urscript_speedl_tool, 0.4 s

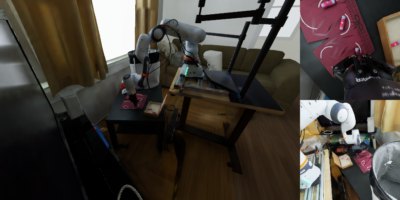R -152 711 988, 13 97 19, 81 1 -58, 13. Camera 744, 0 55 83, 100 0 0

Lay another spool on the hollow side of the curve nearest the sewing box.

speedl(in_tool([-0.003, -0.001, 0.008, -0.01, 0.00, 0.01]), a=5)
rq_move(255)
